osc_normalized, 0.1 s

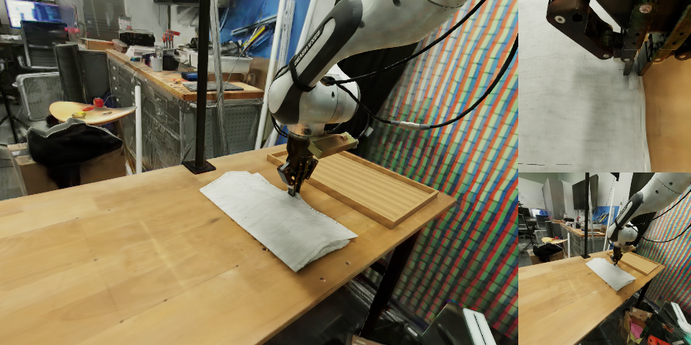R 603 -151 37, 1 -2 -100, 4 -100 2, 9. Camera 144 380 419, 68 -59 -44, -61 -78 11

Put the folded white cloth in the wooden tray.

[0.001, 0.001, 0.006, 0.000, 0.000, 0.000, 1.00]
